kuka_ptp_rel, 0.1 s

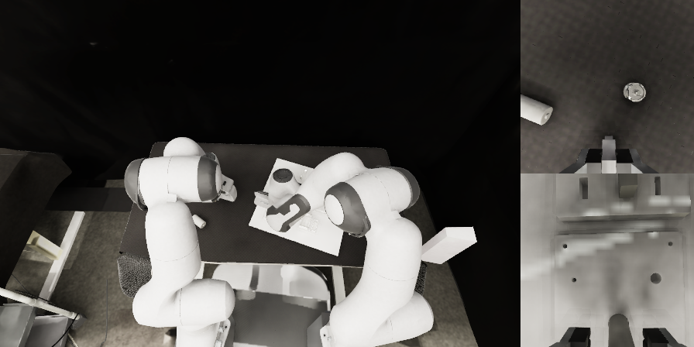R joints 13 27 15 -135 -20 161 107, 430 11 41, 0 1 -100, -29 -96 -1, 36. L joints 7 28 -2 -136 3 164 60, 494 289 26, 0 0 -100, -23 -97 0, 9. Camera -145 49 1152, 57 4 -82, 7 -100 1

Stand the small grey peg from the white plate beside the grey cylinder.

R: PTP_REL {A1 -1.08, A2 -1.71, A3 1.25, A4 -0.40, A5 0.84, A6 -1.33, A7 -0.68}
L: PTP_REL {A1 0.19, A2 -1.58, A3 -0.24, A4 -0.53, A5 -0.18, A6 -1.12, A7 0.15}
L: GRIP(0.0)
